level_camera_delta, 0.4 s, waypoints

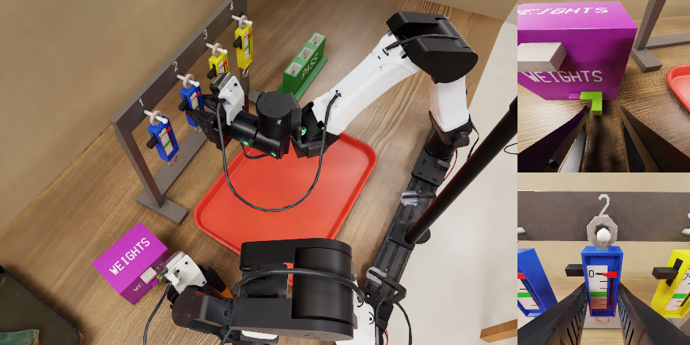R -123 566 489, -87 1 49, 49 -1 87, 36. L -165 772 211, -64 50 58, 67 0 74, 39. Camera 794, 0 86 51, 100 0 0

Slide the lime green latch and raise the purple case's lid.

R500501502500500500490 L520480478503498501502
